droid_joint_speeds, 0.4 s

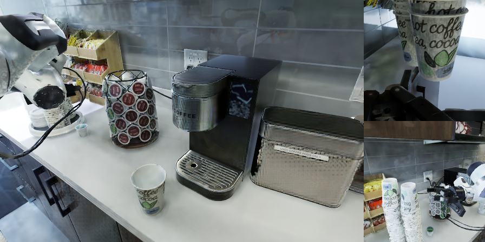R joints 91 -66 -64 -148 92 160 -149, 445 291 354, 28 94 17, -96 28 2, 87. Camera 175 -558 474, 70 53 -48, 59 -80 -2

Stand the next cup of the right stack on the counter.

[0.00, 0.00, 0.00, 0.00, 0.03, 0.01, -0.02, 0.00]
